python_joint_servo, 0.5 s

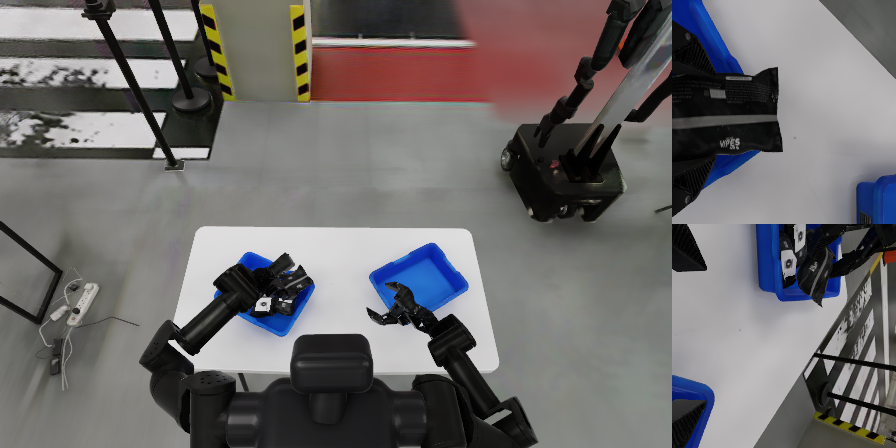R joints 7 -43 12 -115 -19 22 28, 450 -149 161, 59 64 -49, 77 -62 12, 103. L joints -38 43 -45 -108 23 65 -29, 502 148 130, 36 -39 -85, -82 -56 -10, 69. Camera -120 -17 1431, 57 0 -82, 1 -100 0
right.servo_j([0.128, -0.754, 0.208, -2.014, -0.325, 0.376, 0.481])
right.gripper.move(0.103)
left.servo_j([-0.663, 0.743, -0.778, -1.886, 0.410, 1.129, -0.507])
left.gripper.move(0.069)

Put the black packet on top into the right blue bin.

right.servo_j([-0.273, -0.788, 0.466, -1.840, -0.163, 0.438, 0.783])
left.servo_j([-0.771, 0.724, -0.941, -1.861, 0.324, 0.983, -0.646])
left.gripper.move(0.028)
